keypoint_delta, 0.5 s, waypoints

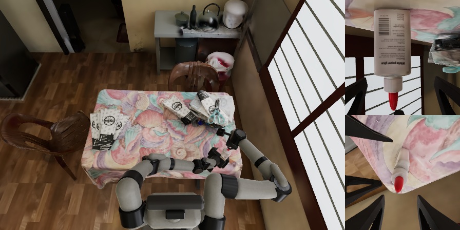R 383 1145 523, -1 100 0, 48 1 88, 41. L 344 1217 500, 62 45 64, -71 -2 70, 82. Camera 1318, 2 84 54, 100 -2 0

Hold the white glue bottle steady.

R500515498501500502496500495 L529515518508502494499499498
